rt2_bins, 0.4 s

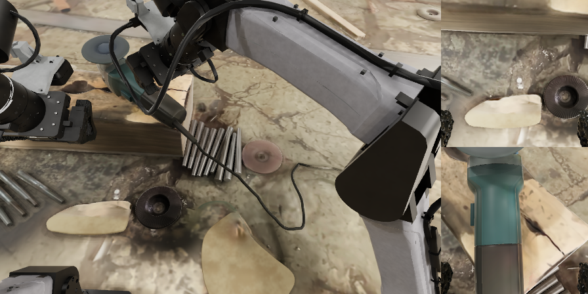R 385 149 249, 45 51 -73, 74 -67 0, 93. L 237 288 231, 38 0 -92, 0 -100 0, 93. Camera -34 14 565, 60 2 -80, 4 -100 0

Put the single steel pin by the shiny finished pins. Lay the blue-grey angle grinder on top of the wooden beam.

0 128 128 127 128 128 128 0 128 128 128 127 128 128 1
